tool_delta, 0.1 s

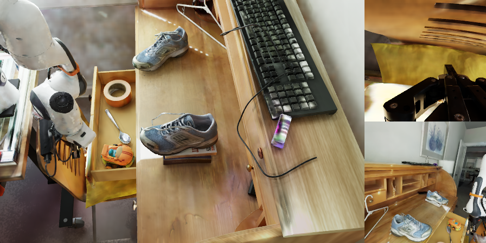R -400 1118 608, -13 99 6, -23 -9 97, 0. Camera 1171, 0 83 55, 100 0 0

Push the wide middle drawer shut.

R458495494507489504501
